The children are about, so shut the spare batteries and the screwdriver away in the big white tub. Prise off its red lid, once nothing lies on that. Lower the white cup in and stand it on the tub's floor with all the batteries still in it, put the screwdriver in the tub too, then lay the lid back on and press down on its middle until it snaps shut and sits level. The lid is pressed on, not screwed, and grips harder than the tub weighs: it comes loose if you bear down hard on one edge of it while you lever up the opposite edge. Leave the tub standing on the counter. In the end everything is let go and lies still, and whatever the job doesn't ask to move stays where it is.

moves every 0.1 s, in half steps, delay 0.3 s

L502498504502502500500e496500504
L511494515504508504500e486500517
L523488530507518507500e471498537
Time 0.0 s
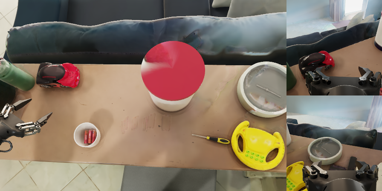C571 R619674272482555581597498523090e591647129 L401679303544559568585498447089e377645167

L536480545513526511500e459496556
L546476558517532512500e453494573
L560472563518540516500e446490591
L573468567522548520500e446484610
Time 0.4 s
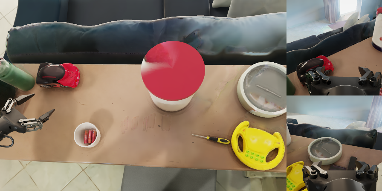C571 R619674272482555581597498523090e591647129 L404677307548558566579504439089e374645172

L587466566524554522500e449478623
L596470561524556524500e456470635
L606470556525560528500e468464646
L611474550525564530500e480456653
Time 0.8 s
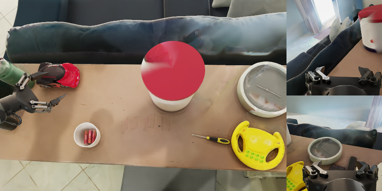C571 R619674272482555581597498523090e591647129 L418671320560556557555523420089e363642192

L614476541527568532500e495448655
L612484534527568534500e511442654
L609490526525566536500e526440648
L602494518523564536500e539434641
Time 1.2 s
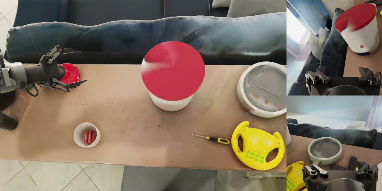C571 R619674272482555581597498523090e591647129 L441665331570560537507547412089e358634222

L592494515524562538500e552430630
L582498514524560538500e561432617
L573500511523556536500e568436602
L563502510521550534500e568440586
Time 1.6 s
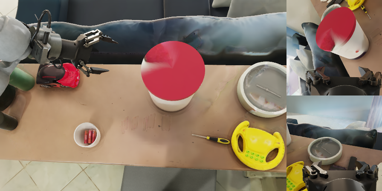C571 R619674272482555581597498523090e591647129 L463664335566574516453556432089e364621252

L555500511519544530500e567446572
L545500510517536527500e562454558
L533500509512528523500e552462543
L523500508510522517500e541472530
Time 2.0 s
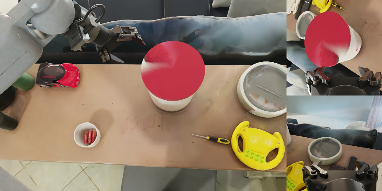C571 R619674272482555581597498523090e591647129 L477664337551586506421549463089e375610271

L513498507507512509500e524484516
L502500504e509494505
hold
hold
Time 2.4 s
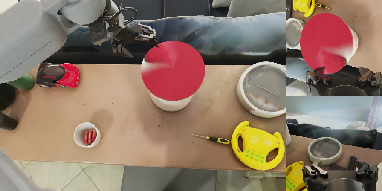C571 R619674272482555581597498523090e591647129 L485664338537593505408538487089e386602280

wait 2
R496500504500500502500e500502502
R483502514505498508500e504508504
R464502527508496517500e509518509
R448504541511496527500e514528517
R435502552513494535500e518534522
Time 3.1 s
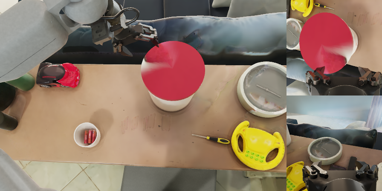C571 R618674273481554582597499523090e591647130 L485664339536593505407536489089e387601281

R421500560514492541500e523540528
R412496565514492547500e525544534
R402492568513492551500e528548538
R396492566509490555500e530548543
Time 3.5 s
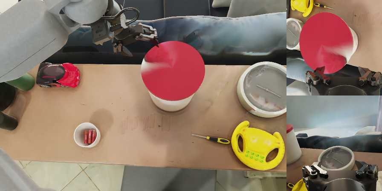C571 R607675281468542585595517527090e594652133 L485664339536593505407536489089e387601281

R390488565507488558500e533548549
R389490561501488558500e533546553
R387492555497486558500e534542557
R386494549493484557500e536538559
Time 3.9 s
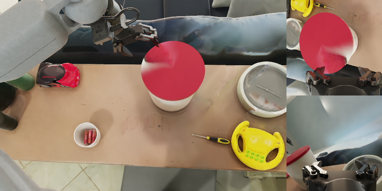C571 R588673294452520586580549534090e599661140 L485664339536593505407536489089e387601281

R387502541485484554500e536532561
R389508533481482550500e534526561
R390512524478480544500e532522561
R395518518476482538500e532518559
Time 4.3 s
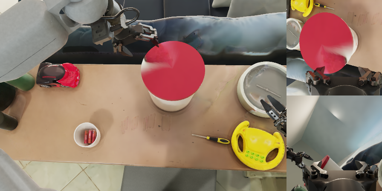C571 R566672305441500581550579537090e605669151 L485664339536593505407536489089e387601281

R402522509475482534500e527512554
R408526501475482531500e525508550
R421528497476484524500e522506544
R433526494478486518500e520502538
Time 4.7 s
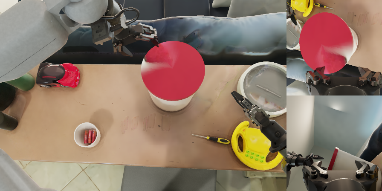C571 R545675310433492574518595526090e611674162 L485664339536593505407536489089e387601281

R447522493481488514500e517500531
R461516494487490509500e512500523
R478512496492494505500e507500513
R492506499e505498506
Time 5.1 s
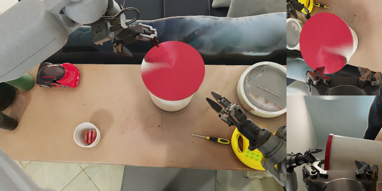C571 R530680309427492568499600510090e615675170 L485664339536593505407536489089e387601281

hold
hold
hold
hold
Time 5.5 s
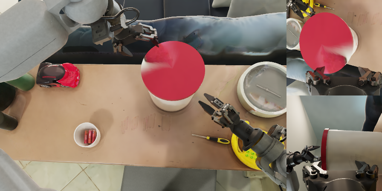C571 R526682308425493566495600505090e616675173 L485664339536593505407536489089e387601281

R498500502498500500492 L500504502498500500486
R494500505500500500492 L500508502498500500486
R492500505500500500487 L500512502500500500475
R492500505500502500491 L498514502500500500482
R493500507500502500487 L498516500498500500474
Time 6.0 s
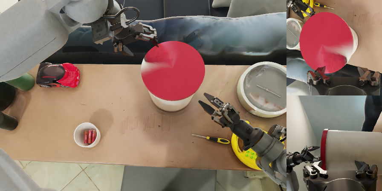C571 R526683309425493566495600504086e617675173 L485664339536593505407536489082e387601281

R490500505500500500491 L498516500498500500482
R492498505500500500487 L498514502500500500474e500494498
R492500505500500500491 L498514502500500500482e500492498
R491500507500500500494e482524502 L500514498500500500490
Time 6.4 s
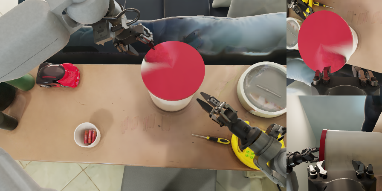C571 R525683310425494566496600504072e616676174 L485666340536593505407536489052e388601281

R489500509e478530502 L503514494
R493496511 L505512491
R493496509 L505510489
R494500505 L509508489
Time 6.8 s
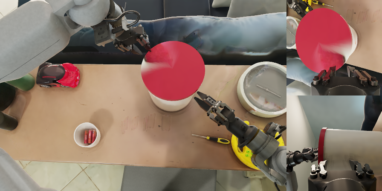C571 R523683310425494566496600504061e615679175 L485668340536593505408537489031e388601281

R496500502 L511508487498502500500
Re486514497 L509508485
Re485516495 L509508485496502498500
R500500502500500502505 L510510481494504499500
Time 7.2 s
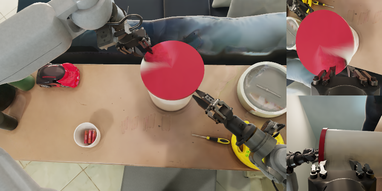C571 R522683312425494566496600504061e613681176 L486670339536593505408537489031e388601281

R498500500500500502505 L512514479494504499500
R498498500500500500508 L510514479494504499500
R496494500500500500505 L508516479494504501500
R496488498500500502507 L508516481494504501500
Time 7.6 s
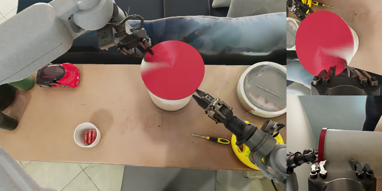C571 R522683312425494566495600504063e611683175 L487670339536593505408536489031e388601282

R496484498 L508516481494502501500
R496480498504498502506 L508516481494502501500
R496480500 L508516481494504501500
R496480500502500502507 L506516481496504500500
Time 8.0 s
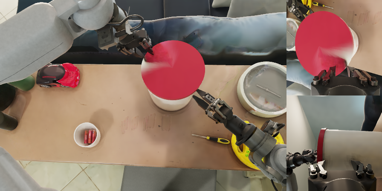C571 R522684312426494566496600504070e611683175 L487670338536593504407536490031e388601282

R496478498502500504506 L506516481
R494474499504500504509 L506516479
R494470499504498504507 L506516479494502501500
R494470499504498504509 L506516481494502501500
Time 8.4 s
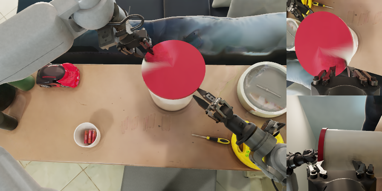C571 R522683312426494567496600504077e611683176 L487670339536593504407536490031e388601282

R494470499504498504506 L504516482494504501500
R494470499504500504505 L504516482494504501500
R494472499 L504516482
R497480494502498502500 L499514488498500502500
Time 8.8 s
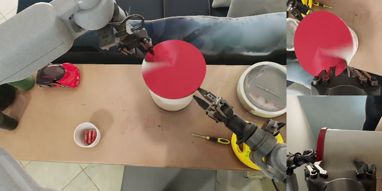C571 R522682313425494566496600504085e611683176 L487670338537593504408537489031e388601282

R501492494 L490514497
R509496487500500498493 L486512501500500504500
R515498485500500498493 L484510505
R515486485498500496481 L488510501
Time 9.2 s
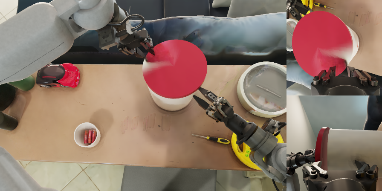C571 R522680313426493566495600504090e612683176 L488670338537593504408537489031e388601282

R513482487493500495484 L490510499
R507480489495500494489 L492510499
R503480494495500492482e535454507 L492510499
R502476496493500493484e542446514 L492510499
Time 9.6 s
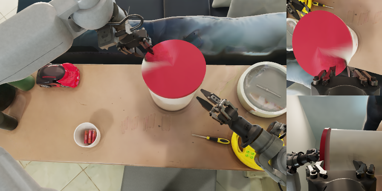C571 R524678310425495566496600503075e614678174 L487670339536593505408537490031e388601282

R495484494497496492489 L492510499
R496484496497498492482 L492510499
R498476498493500493484 L492510499
R496478496498498496489 L492508499
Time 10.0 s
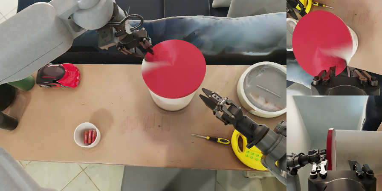C571 R526674309426501567500600499055e620670174 L487670339536593505408537490031e388601282

R492482501500498496484 L492508499
R491480507498500496486e518482522 L492510499
R490480505500500498491e514486519 L492510499
R486492505 L492510499
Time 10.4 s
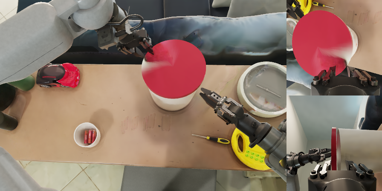C571 R525671309425505566504600496037e623666176 L487670339536593505408537490031e388601282

R483500510 L492510499
R485500509500498500492 L492508499
R491500507500498498492 L492510499
R497500506500500498475e486528503 L492502501
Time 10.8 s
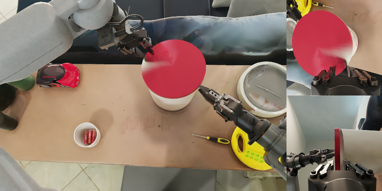C571 R523668311426506567505600496027e625665180 L487670339536593505408537490031e388601282

R496498502500500500479e482532498 L492494505500498500500
R498498502500500502486 L491486507
R498498500500500500486 L493480507
R500488500500500502486 L496464504
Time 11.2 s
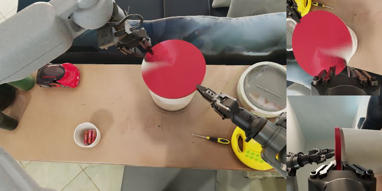C571 R522668312425507566506600496014e625667182 L487670339536593504407536490031e388601282

R500478500502500504490e485520495 L500452502
R498468500505500506490e484524496 L504438504502500498504
R498460500507502507490 L504432502e511460491
R498460498507500505490 L504430504502500500506e513456489
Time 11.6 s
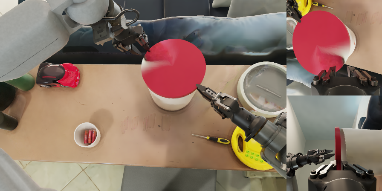C571 R522667312425507566505600496014e623670182 L484666340536593504407536489031e388599281

R500462498505500506490 L500434504
R500476500 L502462504
R498488500e494510501 L502484504
R498494500e494510499 L504496498
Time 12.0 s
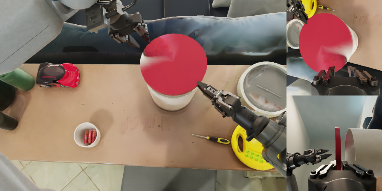C571 R521662312425502566502600499014e621673181 L485654340536593504407536489035e389594279

R498494498 L504498498
R498494498 L504498498
R500496498 L502498498
hold
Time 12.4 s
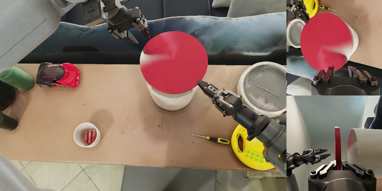C571 R521660312425501567501600499014e621674182 L485650340535593505407536489037e390592279

hold
hold
hold
R511500505500502502490e495504494
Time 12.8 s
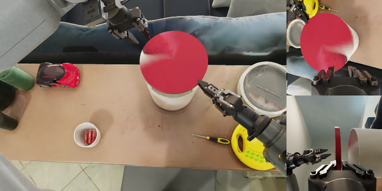C571 R521659312425501566501600500014e620674181 L485650340536593505407536489037e390592279

R540498516500510502490e490506481
R581500530500520502490e482506463
R616504535500526502490e477504448
R642508533500532502490e472500438
R653510524498534500490e470496435
R646514512498532498490e472492438
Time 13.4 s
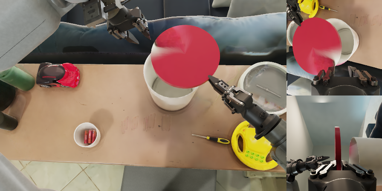C571 R532658316431499572500600501014e618675177 L485650340536593505407536489037e390592279

R623512504498526498490e477490450
R580512498498516498490e485492467
R536506499498508500490e493496485
R510504501
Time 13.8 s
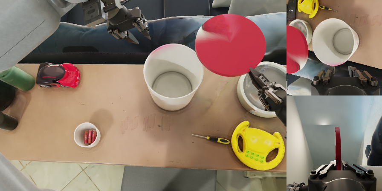C571 R559659320448499585500600501014e613674165 L485650340536593505407536489037e390592279

hold
hold
hold
L514502495498500496500e502500504
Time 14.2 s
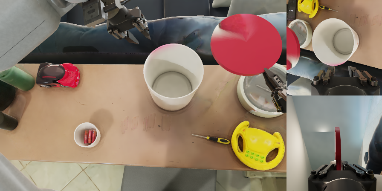C571 R567660319453500588500600500014e611673162 L485650340536593505407536489037e390592279

L544508476489500491500e511498509
L583518448480498484500e522496516
L621528422472494477500e532494523
L641532402461490474500e541494530
L653534393455484472500e552494535
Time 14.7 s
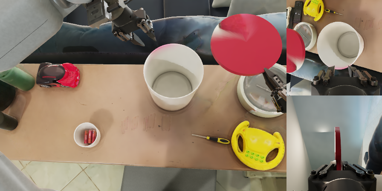C571 R567660319453500588500600500014e611673162 L492650336541591501410541486037e392591280

L655538393451476474500e558496537
L645548396448470481500e564498540
L630562405449464491500e570502540
L609582417452458501500e574504539
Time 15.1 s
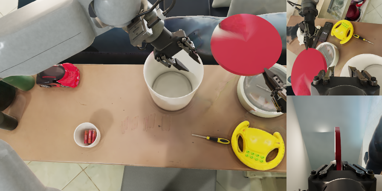C571 R567660319453500588500600500014e611673162 L523654317562577483424553463037e400590286

L583602424455456510500e576506535
L552624431462456520500e573510531
L520636436469458529500e571512527
L490640435475464534500e567514524
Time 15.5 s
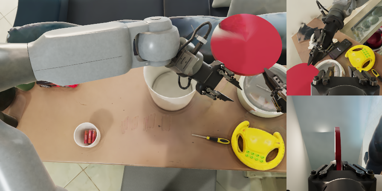C571 R567660319453500588500600500014e611673162 L549666300574564478445537425037e414590293

L468634437483470538500e562514520
L452620440487476537500e554514515
L449596447491484533500e545512512
L454570462494490527500e533510509
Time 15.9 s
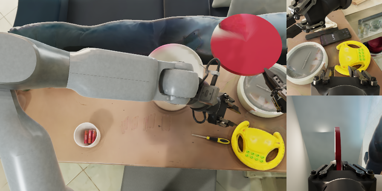C571 R567660319453500588500600500014e611673162 L553692289565575486468511406037e428592298

L471542475498494516500e520506504
L489518487e510504503
L497506494
L500504498
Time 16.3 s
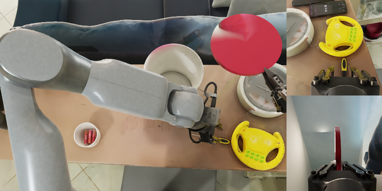C571 R567660319453500588500600500014e611673162 L544709281549586489479500402037e436594301

L500504498
L500504498
hold
hold
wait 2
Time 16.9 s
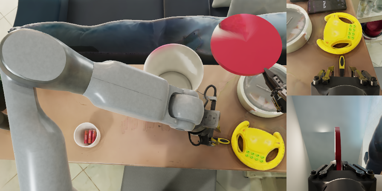C571 R567660319453500588500600500014e611673162 L543710280548587489479499402037e437595301

hold
L500512498500502500496
L500524498
L498528498
L498526500500502500494
L500528500500502500494
L500528498
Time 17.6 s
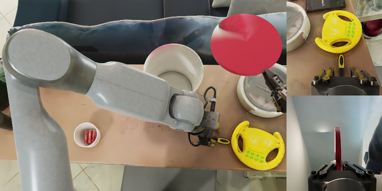C571 R567660319453500588500600500014e611673162 L543713279548587489478499402035e438596302

L500516500500502500470
L500504502500502498471
L500498502500500498483
L498498500500498500488
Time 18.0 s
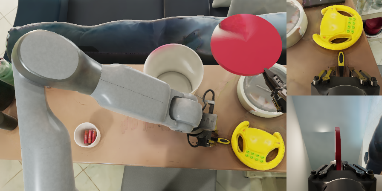C571 R567660319453500588500600500014e611673162 L543719279547587488477499403024e440599303

L500500500500498500488
L500500498500500500488
L494476501
L488454503
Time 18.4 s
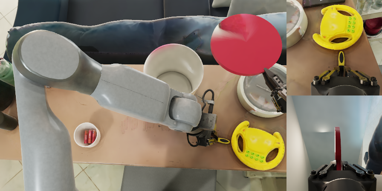C571 R567660319453500588500600500014e611673162 L543719279548587488477499403013e440599303

L473428513
L459418514
L450412519
L445410517
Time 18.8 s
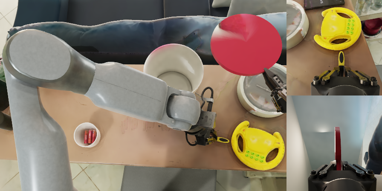C571 R567660319453500588500600500014e611673162 L541713280548587487476499403013e436595301

L446410519e439416431
L446410519e448414423
L442412524
L444412523
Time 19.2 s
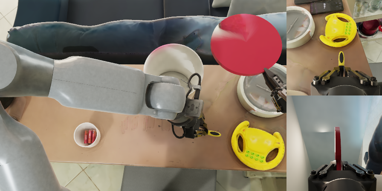C571 R567660319453500588500600500014e611673162 L531698282548587487477498403013e422585294

L446414521
L446414523e456452416
L456428522e475452422
L464440523
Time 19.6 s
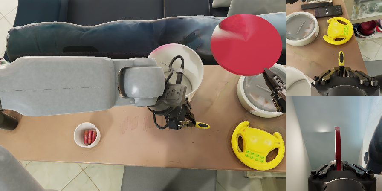C571 R567660319453500588500600500014e611673162 L518678286548587487476498403013e409572277

L481468514
L497488508
hold
hold
